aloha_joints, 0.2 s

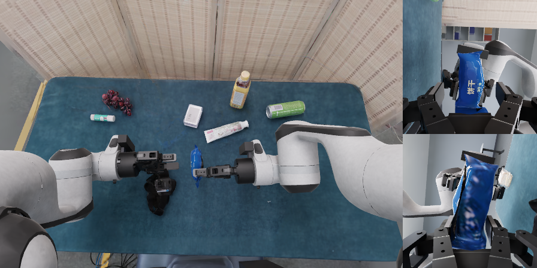R joints -31 17 29 -148 85 97 -127, 380 -6 212, 0 100 1, 16 1 -99, 39. L joints -5 20 16 -140 -83 81 22, 418 68 213, 0 -100 0, 6 0 100, 65. Camera 228 -5 880, 38 -2 -92, -6 -100 0
[-0.094, 0.341, 0.278, -2.447, -1.445, 1.422, 0.379, 0.77, -0.536, 0.301, 0.498, -2.582, 1.484, 1.686, -2.212, 0.46]

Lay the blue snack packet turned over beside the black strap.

[-0.095, 0.340, 0.276, -2.451, -1.445, 1.424, 0.386, 0.76, -0.535, 0.293, 0.501, -2.580, 1.481, 1.687, -2.204, 0.45]
